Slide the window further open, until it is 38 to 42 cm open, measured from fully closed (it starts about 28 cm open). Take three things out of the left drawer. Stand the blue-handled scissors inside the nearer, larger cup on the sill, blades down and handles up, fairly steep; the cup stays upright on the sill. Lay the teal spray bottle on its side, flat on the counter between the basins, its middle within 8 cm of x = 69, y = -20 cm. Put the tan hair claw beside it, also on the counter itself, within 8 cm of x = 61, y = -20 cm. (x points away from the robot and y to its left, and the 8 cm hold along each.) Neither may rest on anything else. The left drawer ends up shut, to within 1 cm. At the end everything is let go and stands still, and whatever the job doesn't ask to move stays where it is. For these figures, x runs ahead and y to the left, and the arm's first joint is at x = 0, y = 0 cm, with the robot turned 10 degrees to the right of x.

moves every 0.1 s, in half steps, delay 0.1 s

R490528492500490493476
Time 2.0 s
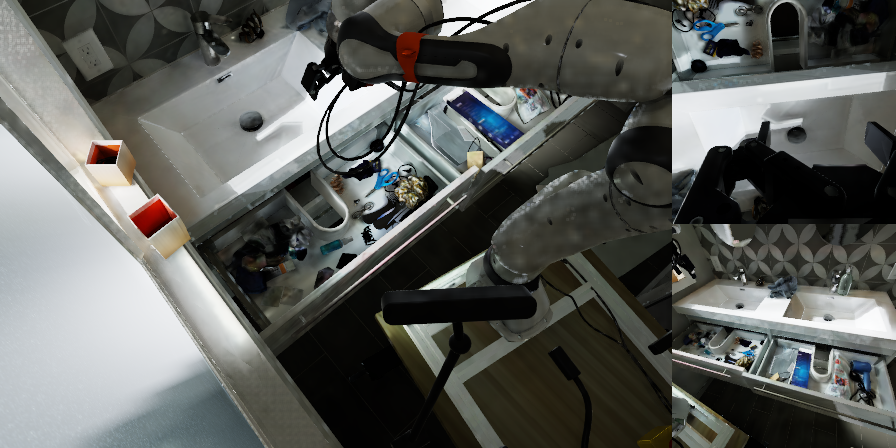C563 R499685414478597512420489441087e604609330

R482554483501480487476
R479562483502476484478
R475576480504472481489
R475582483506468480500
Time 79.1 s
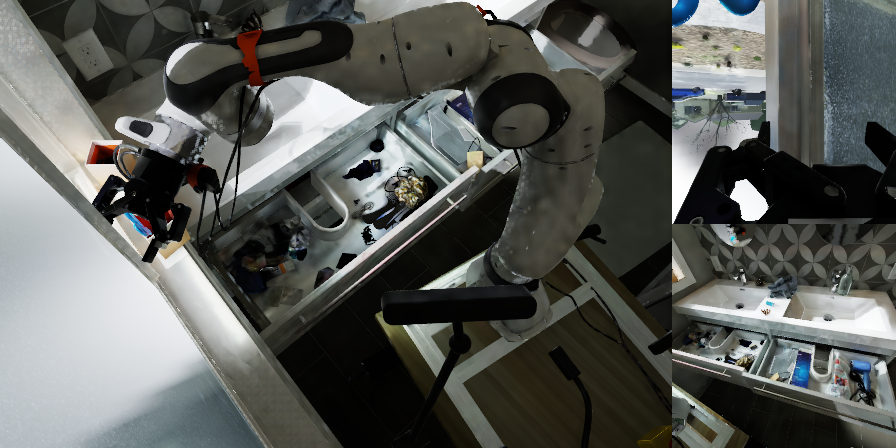C563 R420666309462531413591499459087e562621358

R551508457499494503500
R541508468
R536508474
R534508475
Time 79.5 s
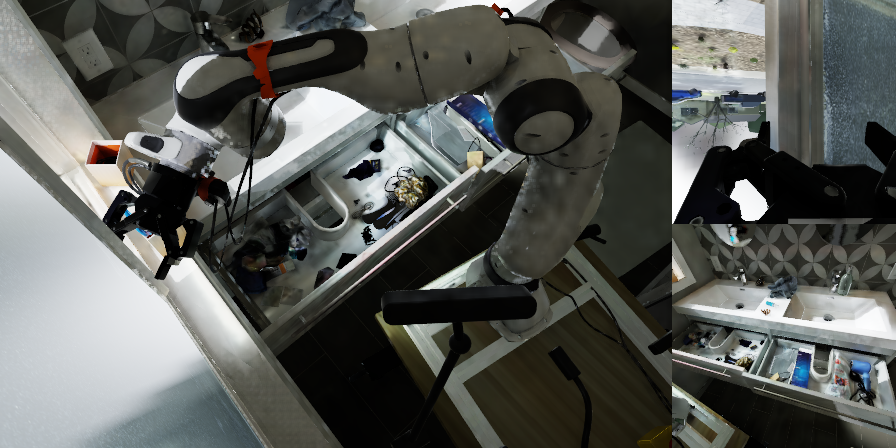C563 R425666303462532413592499460087e566618354

R536508474497494502500
R537508473498494501500
R540508469498492501500
R540508469498492501500
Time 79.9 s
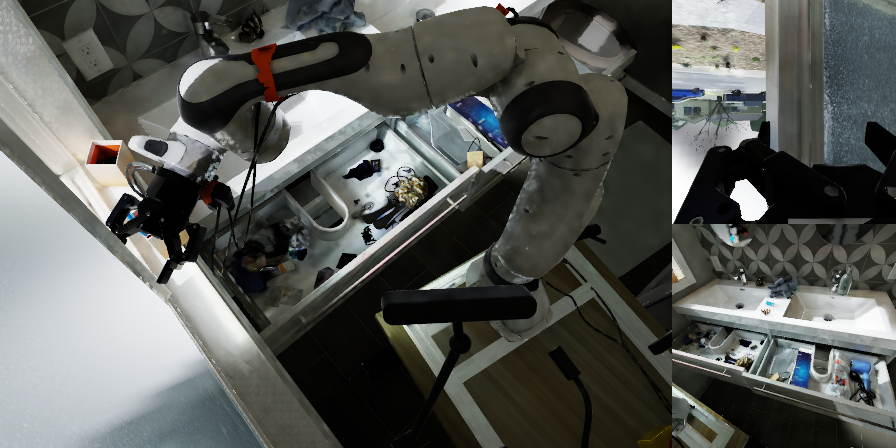C563 R426666301461532413591499459087e568617353

R537508473498492501500
R533508478499492503500
R529508483499494503500
R526508485497494502500
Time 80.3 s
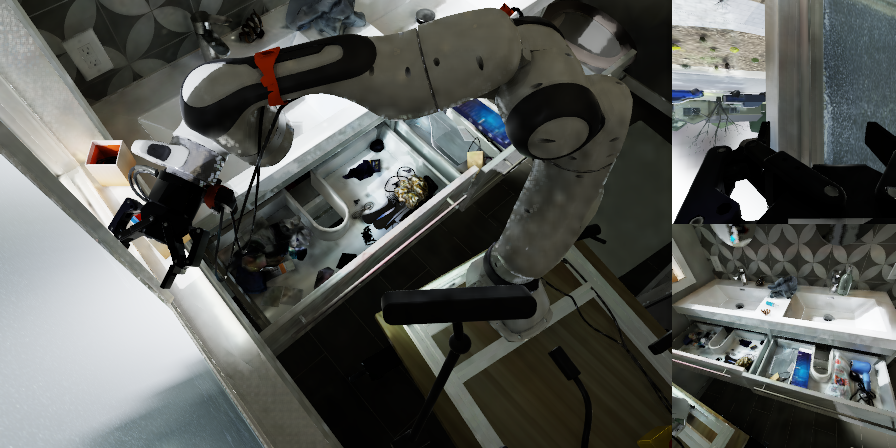C563 R427666300462532413591499459087e569616352

R524508486497494502500
R526508488497492502500
R526508488498492501500
R524506489498492501500
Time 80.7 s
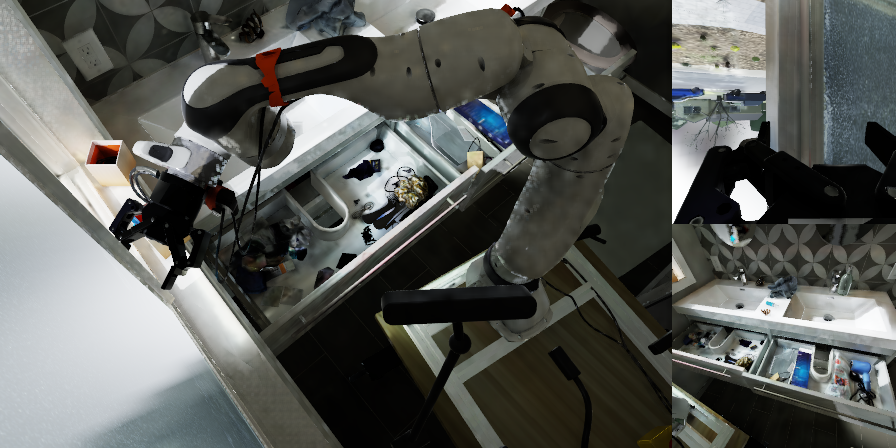C563 R428666299461532413591500459087e569616352

R524506489498494501500
R524506489498494501500
R524506489498494501500
R522506490498494501500
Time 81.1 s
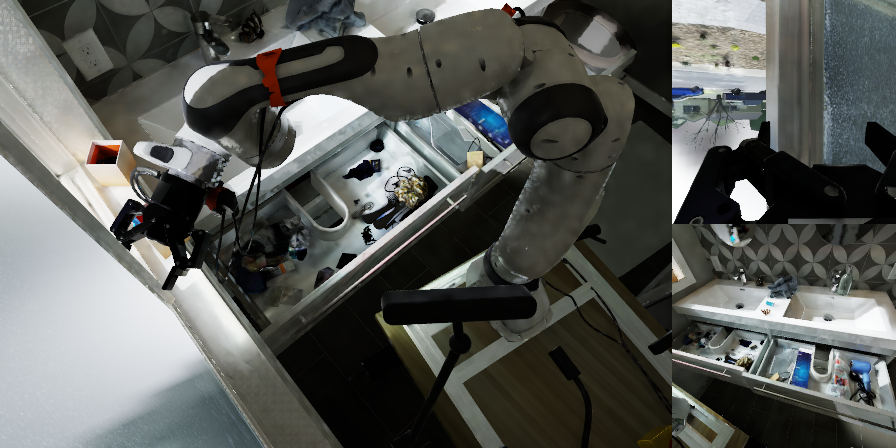C563 R428666299461531413591500459087e569616352

R522506490500494500500
R521506491499494498500
R521506491499494498500
R521506491499494498500
R521506491499494498500
R521506491499494498500
R521506491499494498500
R521506491499494498500
R521506491499494498500
R521506491499494498500
R531502518499494498500
R544500545499494498500
R546500548498494501500
